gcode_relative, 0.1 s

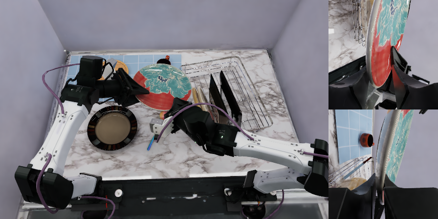R 263 -5 269, 76 57 -32, 33 7 94, 9. L 279 109 300, 43 -75 -50, 20 -46 86, 37. Camera -166 43 953, 50 -1 -86, -1 -100 1

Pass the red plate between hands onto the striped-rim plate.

T1 G91 G1 X-1.1 Y0.9 Z1.3 A0.1 B-0.1 C-0.2 S0.0
T2 G91 G1 X-0.2 Y-0.2 Z-0.4 A0.0 B0.0 C0.0 S35.1
